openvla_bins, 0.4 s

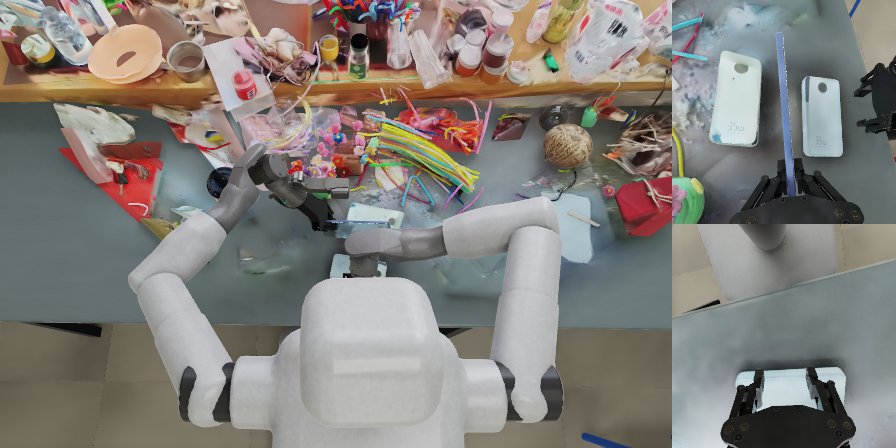R 56 166 1215, -3 41 91, -98 -21 7, 46. L -6 3 1213, 59 48 65, -11 85 -52, 9. Camera 1256, 1 -32 -95

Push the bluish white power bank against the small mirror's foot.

123 129 128 128 128 128 174 133 126 129 119 128 136 0
